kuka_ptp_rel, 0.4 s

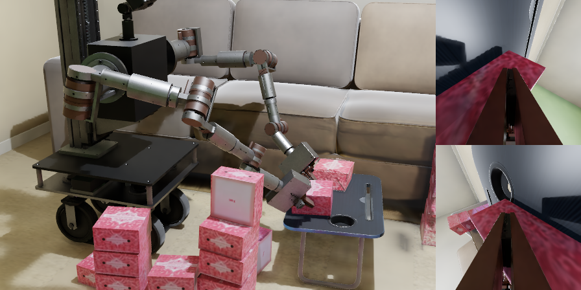R joints -13 90 -37 -47 15 19 -144, 686 -67 315, 69 47 -55, -61 -3 -79, 0. L joints -5 82 73 -74 17 31 83, 672 112 322, 74 -39 -55, 61 3 79, 0. Camera 944 -1739 1142, -32 88 -34, 94 34 0

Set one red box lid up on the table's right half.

R: PTP_REL {A1 -0.10, A2 0.93, A3 -1.12, A4 2.02, A5 1.68, A6 -1.50, A7 -0.48}
L: PTP_REL {A1 0.47, A2 -0.02, A3 -0.22, A4 1.23, A5 0.39, A6 -0.83, A7 -0.25}
